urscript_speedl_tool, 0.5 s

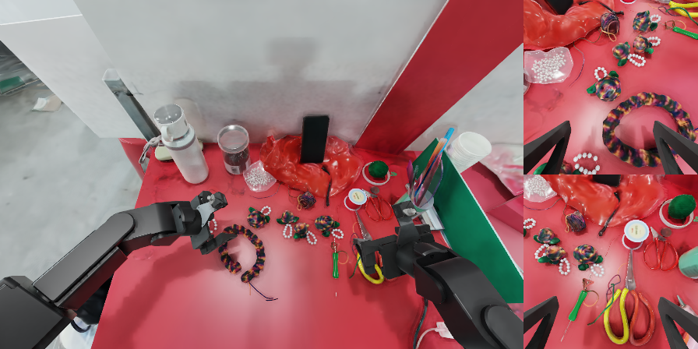R 251 514 135, -15 79 59, 97 0 25, 99. L -92 557 188, 66 70 27, 37 1 -93, 82. Base. Camera 662, -1 87 50, 100 1 0

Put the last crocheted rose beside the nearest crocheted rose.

speedl(in_tool([0.000, 0.000, 0.000, 0.00, 0.00, 0.00]), a=5) # right
rq_move(0) # right
speedl(in_tool([-0.114, 0.008, -0.208, 0.42, -0.02, -0.43]), a=5) # left
rq_move(0) # left
set_base([0.000, 0.000, 0.002])
